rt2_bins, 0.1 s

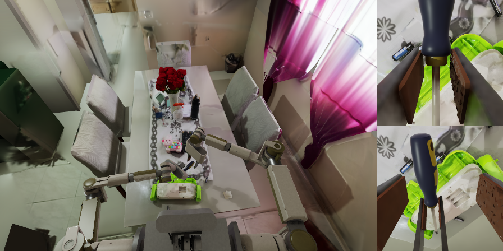R 523 -49 195, -13 15 -98, -76 -64 0, 60. L 487 18 135, 28 -30 -91, -72 -69 0, 22. Camera -73 -2 1302, 64 -2 -77, -4 -100 0

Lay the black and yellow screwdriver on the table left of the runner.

0 129 128 130 128 128 128 69 135 155 120 128 129 149 242
